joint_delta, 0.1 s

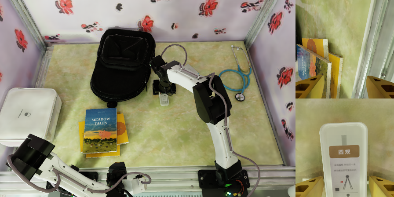R joints 31 129 98 -49 5 27, 415 -82 13, 21 1 -98, 6 -100 0, 51. L joints -119 85 50 -70 -41 -37, 13 95 94, 68 -14 -72, -74 -13 -66, 48. Camera -167 6 942, 51 -1 -86, -2 -100 0

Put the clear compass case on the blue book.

R500506499502498500491 L500500500500500500501
